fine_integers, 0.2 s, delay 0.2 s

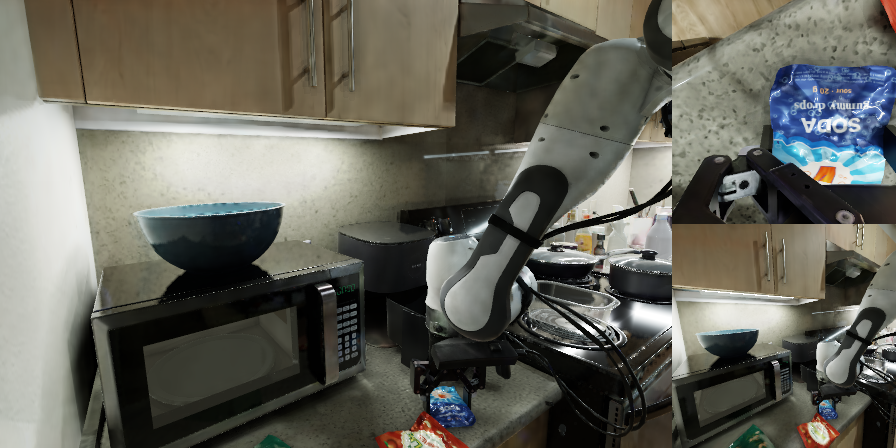R 525 -9 4, 0 0 -100, 52 85 0, 78. Camera 167 500 468, 81 -57 -15, -58 -81 -3
52500,-865,415,8463,30211,8,7805

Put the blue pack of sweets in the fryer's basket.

52358,-729,2844,8463,30278,-7,7725
